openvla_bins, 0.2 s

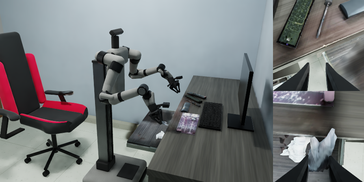R 158 200 1564, 49 86 15, -28 32 -91, 29. L 357 5 2063, 49 85 -20, -70 24 -67, 25. Base. Camera 877, 0 -94 -34

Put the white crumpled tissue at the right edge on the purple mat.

130 131 131 130 126 128 0 128 128 128 128 128 128 75 128 128 128
